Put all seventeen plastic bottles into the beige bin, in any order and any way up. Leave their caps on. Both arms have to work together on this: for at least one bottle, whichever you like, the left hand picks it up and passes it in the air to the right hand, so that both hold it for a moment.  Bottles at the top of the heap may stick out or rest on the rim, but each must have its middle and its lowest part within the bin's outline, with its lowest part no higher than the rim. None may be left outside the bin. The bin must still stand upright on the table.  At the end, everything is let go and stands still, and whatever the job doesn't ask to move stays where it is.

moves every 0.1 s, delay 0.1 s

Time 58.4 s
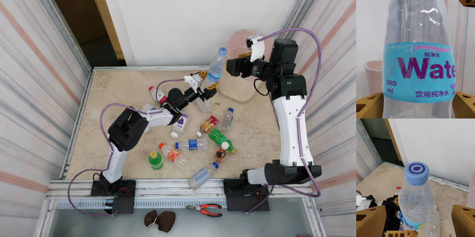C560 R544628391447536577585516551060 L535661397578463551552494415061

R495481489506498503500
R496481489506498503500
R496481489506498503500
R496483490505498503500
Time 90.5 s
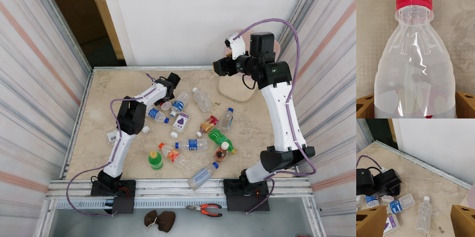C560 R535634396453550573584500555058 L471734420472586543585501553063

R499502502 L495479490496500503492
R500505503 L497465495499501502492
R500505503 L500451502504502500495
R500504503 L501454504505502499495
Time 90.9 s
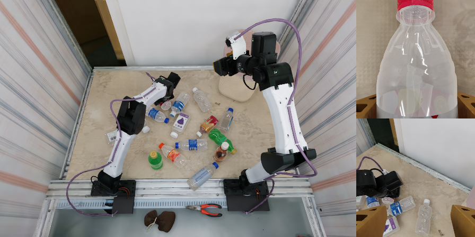C560 R534633395452548573583499556058 L471732420472586542585502553058

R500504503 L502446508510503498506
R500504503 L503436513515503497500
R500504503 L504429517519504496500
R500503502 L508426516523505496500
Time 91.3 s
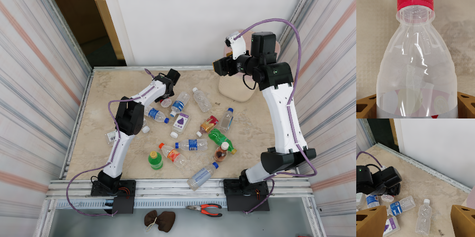C560 R534634395452549573583499556058 L471725421474585547587499550058

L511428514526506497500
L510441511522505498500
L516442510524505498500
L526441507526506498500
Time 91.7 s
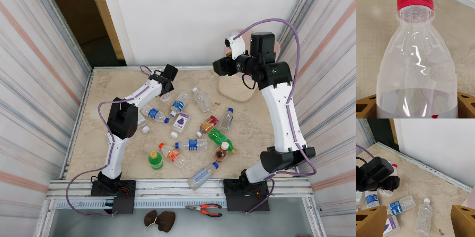C560 R534634396452549572583499556058 L472713424480577560589488544058

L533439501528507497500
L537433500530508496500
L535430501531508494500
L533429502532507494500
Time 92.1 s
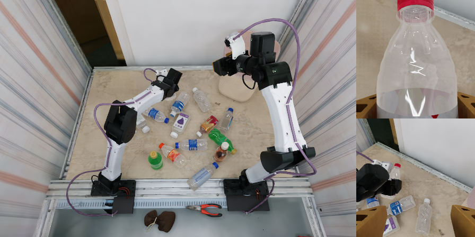C560 R534634396452549572583499556058 L481707422488566574593481533058

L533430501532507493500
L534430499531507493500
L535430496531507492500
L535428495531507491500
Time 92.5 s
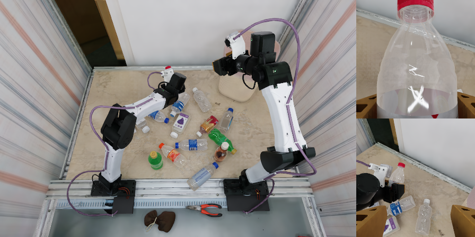C560 R534634396452549573583499556058 L491699420498550586595473518058

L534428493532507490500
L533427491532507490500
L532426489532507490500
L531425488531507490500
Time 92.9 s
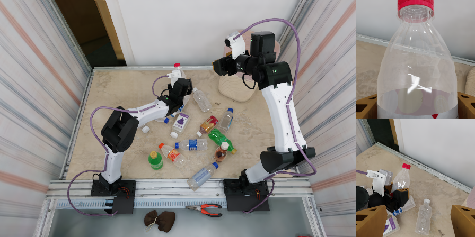C560 R534634396452549573583499556058 L501692418509532594595469502058

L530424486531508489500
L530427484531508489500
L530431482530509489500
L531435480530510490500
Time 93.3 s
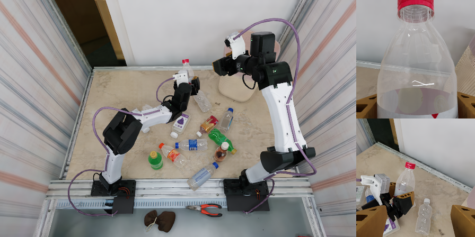C560 R534634396452549572583499556058 L510682416519510598593466485058

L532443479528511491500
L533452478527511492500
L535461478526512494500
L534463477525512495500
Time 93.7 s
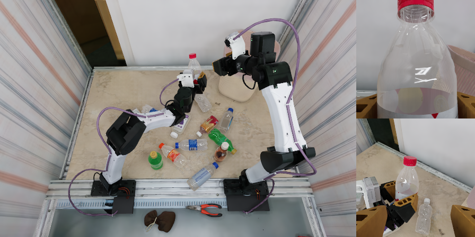C560 R534634395452549572583499556058 L518670412526486595589467470058

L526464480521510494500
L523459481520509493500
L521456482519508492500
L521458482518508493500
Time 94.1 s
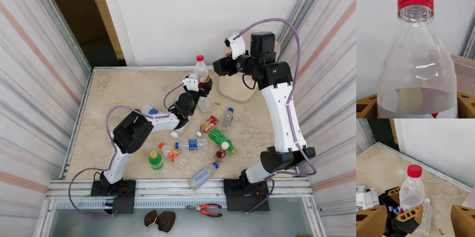C560 R534634395452549572583499556058 L524668409533473591587472460058

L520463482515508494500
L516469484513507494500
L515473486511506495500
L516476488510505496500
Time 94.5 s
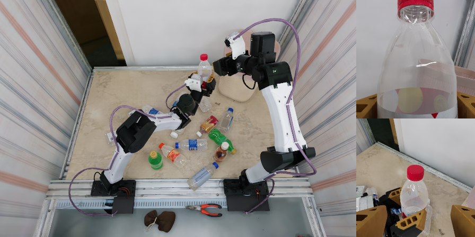C560 R534634395452549572583499556058 L528664407536465586585475454058

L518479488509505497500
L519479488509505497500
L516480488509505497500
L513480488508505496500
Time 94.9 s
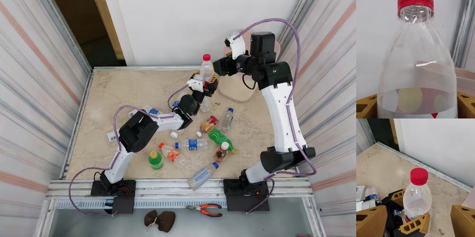C560 R534634395452549572583499556058 L530664407538462585585478452058

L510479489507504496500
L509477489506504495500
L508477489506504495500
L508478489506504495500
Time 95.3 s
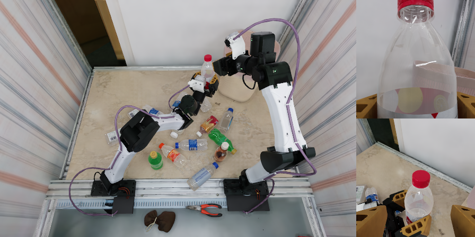C560 R534634395452549572583499556058 L531664407538461584585479452058

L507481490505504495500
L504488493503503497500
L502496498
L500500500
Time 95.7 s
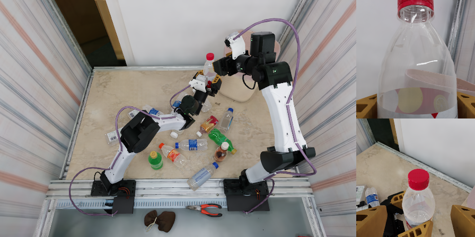C560 R534634395452549572583499556058 L533659404539456581582478448058

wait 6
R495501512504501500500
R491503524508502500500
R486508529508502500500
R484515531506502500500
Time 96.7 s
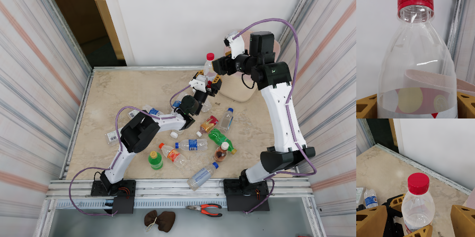C560 R533634397452547574583498556058 L534659404540455580582478447058

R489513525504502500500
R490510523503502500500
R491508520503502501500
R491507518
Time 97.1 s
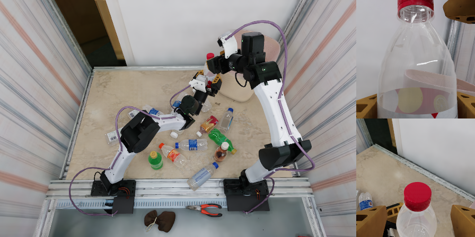C560 R529638403452547574583496556058 L534659404540455580582478447058

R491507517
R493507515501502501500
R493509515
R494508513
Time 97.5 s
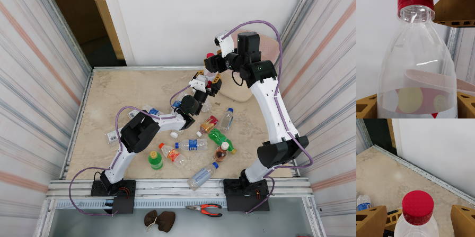C560 R527640405452547574582496556058 L534659404540455580582478447058

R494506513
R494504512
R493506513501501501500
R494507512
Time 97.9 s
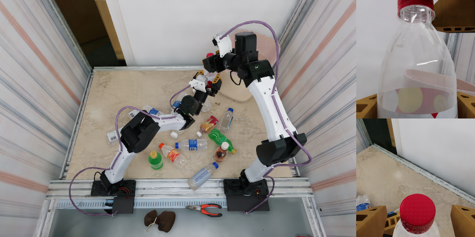C560 R526641407452547574582496556058 L534659404540455580582478447058

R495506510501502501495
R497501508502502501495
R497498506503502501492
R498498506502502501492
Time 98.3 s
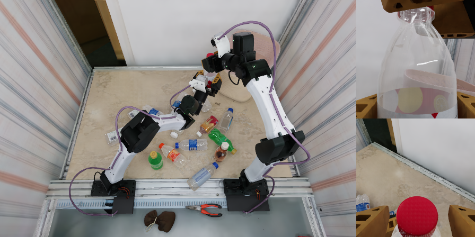C560 R526643408452549573582497557053 L534659404540455580582478447058

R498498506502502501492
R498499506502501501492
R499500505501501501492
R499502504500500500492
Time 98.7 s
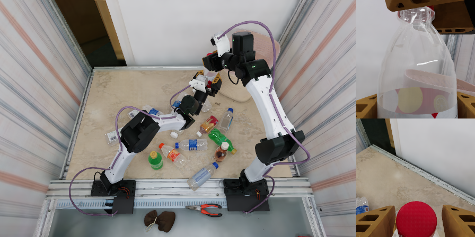C560 R525642409452546575583496555040 L534659404540455580582478447058

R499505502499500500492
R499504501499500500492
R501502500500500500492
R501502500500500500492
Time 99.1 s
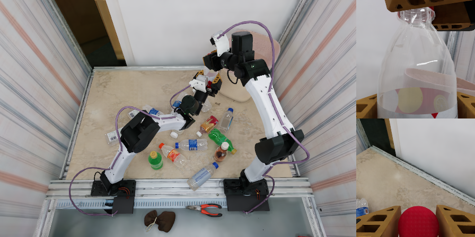C560 R525642410452546575583497555030 L534660404540456581582478447058

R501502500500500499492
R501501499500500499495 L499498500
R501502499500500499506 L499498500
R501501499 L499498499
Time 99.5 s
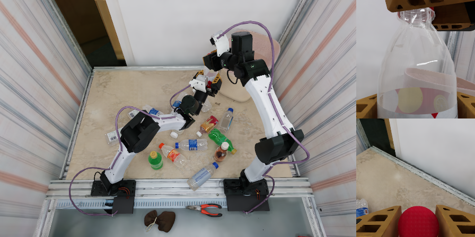C560 R525643410452546575583497555030 L534660404540457581582478447058

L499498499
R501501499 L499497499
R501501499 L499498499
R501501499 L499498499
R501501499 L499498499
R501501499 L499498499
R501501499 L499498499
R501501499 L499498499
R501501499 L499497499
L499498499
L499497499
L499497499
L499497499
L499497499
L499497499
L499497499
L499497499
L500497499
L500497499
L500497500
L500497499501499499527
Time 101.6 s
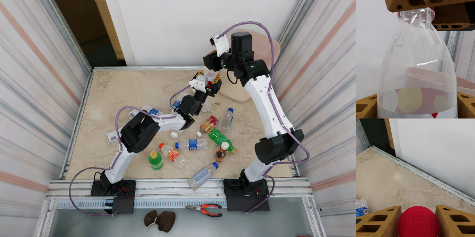C560 R525643410452546575583497555030 L534660404540457581582478447058

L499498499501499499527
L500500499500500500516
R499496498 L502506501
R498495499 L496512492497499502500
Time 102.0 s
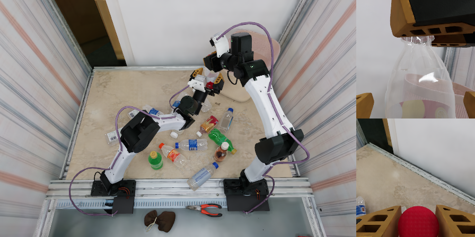C560 R525644410454548575584495555030 L532657403538452579582477447084

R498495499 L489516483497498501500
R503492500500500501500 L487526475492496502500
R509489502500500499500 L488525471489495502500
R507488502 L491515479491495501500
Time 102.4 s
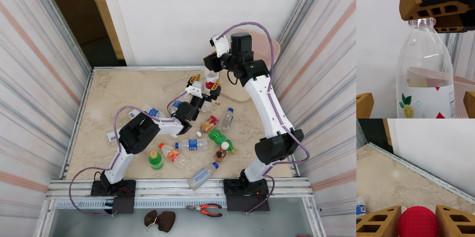C560 R526644410454548575584495554030 L529664398538456581583477448084

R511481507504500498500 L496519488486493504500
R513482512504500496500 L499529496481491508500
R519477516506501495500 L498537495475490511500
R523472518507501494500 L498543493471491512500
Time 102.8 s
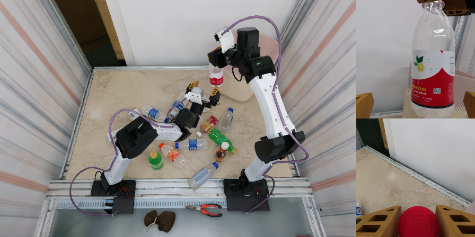C560 R530636411457545578585491553030 L528666392534463586585474455084

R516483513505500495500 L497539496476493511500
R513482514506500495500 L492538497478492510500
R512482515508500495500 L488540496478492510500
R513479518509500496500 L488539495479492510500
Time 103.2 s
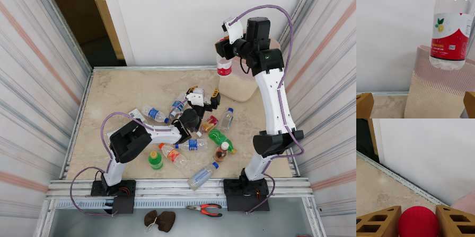C560 R536627415460540583585482549030 L527670389530479593589471464084

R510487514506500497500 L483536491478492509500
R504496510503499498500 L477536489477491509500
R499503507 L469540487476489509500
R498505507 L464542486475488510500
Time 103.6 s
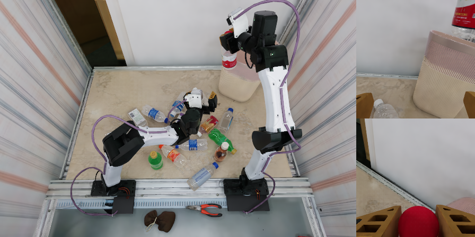C560 R540621417462534586585476547030 L522674386524496597592468476084

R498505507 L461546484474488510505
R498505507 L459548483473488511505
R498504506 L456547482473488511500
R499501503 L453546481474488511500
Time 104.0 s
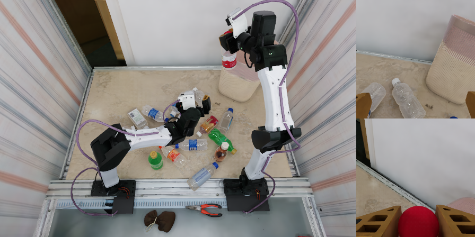C560 R540623418463536586585476547030 L515679383518513597593467487088

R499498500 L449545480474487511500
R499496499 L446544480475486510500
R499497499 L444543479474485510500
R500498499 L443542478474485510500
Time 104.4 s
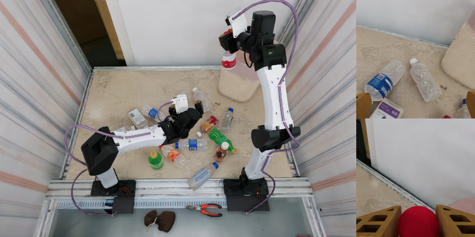C560 R539623419462535585585476548030 L506686378510532594595468501088

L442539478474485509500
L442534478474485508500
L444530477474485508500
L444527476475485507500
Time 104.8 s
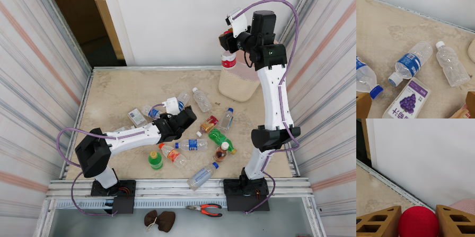C560 R539623419461535585584476548030 L493694374499551586595472518088

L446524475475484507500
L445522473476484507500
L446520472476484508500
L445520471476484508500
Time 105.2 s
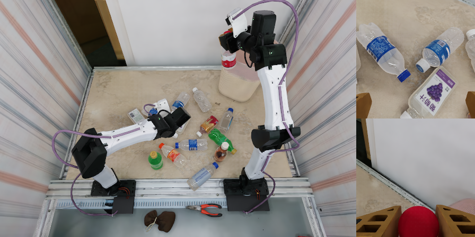C560 R539623419461535585584476548030 L483700370489566574592478533088

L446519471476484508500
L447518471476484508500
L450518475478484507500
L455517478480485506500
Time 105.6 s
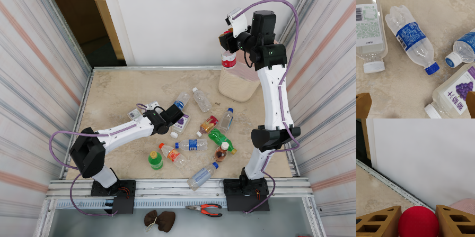C560 R539623419461535585584476548030 L472705367480578560587486547089

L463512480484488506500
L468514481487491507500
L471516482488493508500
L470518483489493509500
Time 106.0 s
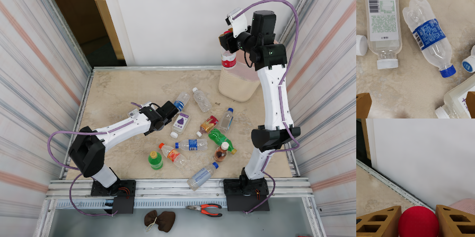C560 R539623419461535585584476548030 L467708366478583552583487555089

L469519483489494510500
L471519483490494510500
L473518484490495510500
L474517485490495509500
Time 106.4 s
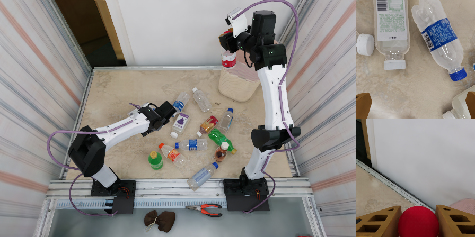C560 R539623419461535585584476548030 L464710366475584549581490557089

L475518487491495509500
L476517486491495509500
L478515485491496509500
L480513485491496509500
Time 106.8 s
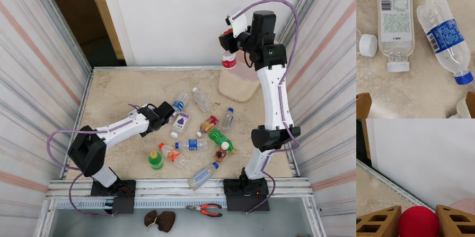C560 R539623419461535585584476548030 L462712366474584548580491559089

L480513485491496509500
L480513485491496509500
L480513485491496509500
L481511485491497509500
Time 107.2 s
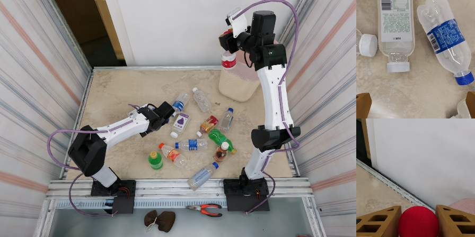C560 R539623419461535585584476548030 L462713366474584547580491559089

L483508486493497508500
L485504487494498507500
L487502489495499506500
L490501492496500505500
